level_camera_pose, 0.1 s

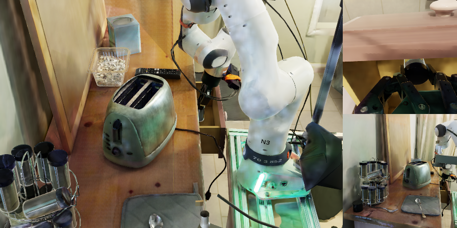R 120 1022 1426, -27 96 5, -5 4 -100, 45. Camera 874, 0 60 80, 100 0 0
R530755606473596505495504400045

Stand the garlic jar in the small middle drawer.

R530757606473596505495504400005
